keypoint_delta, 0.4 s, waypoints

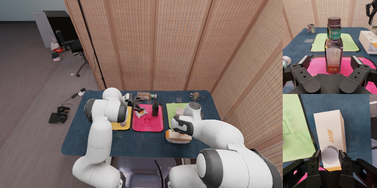R 292 980 457, -3 100 1, -22 0 -97, 37. L 4 992 706, 95 30 -1, -2 1 -100, 85. Camera 1133, -2 76 64, 100 2 0

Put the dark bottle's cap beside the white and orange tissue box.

R501509495498500464515500536 L494491496500497490503498499
